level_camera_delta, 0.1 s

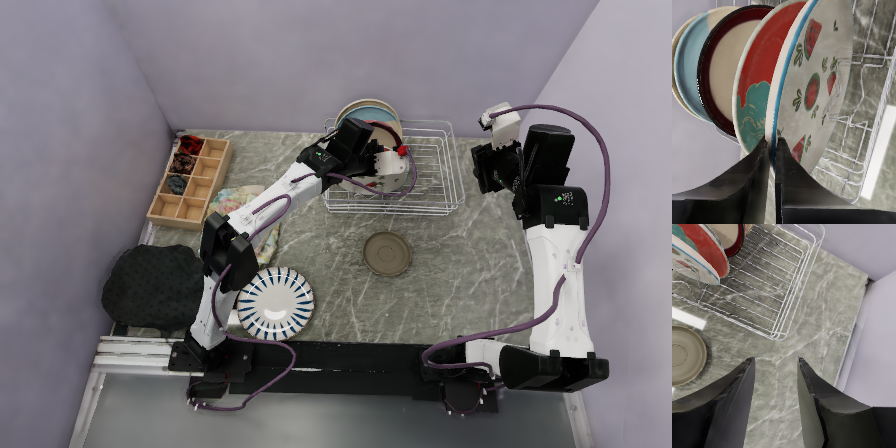R 321 619 471, -15 52 84, 90 -27 34, 35. L 85 746 583, 56 62 55, 11 60 -79, 8. Camera 985, 1 88 47, 100 -2 0

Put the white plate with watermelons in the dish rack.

R500500500500500500501 L494499493499499495492
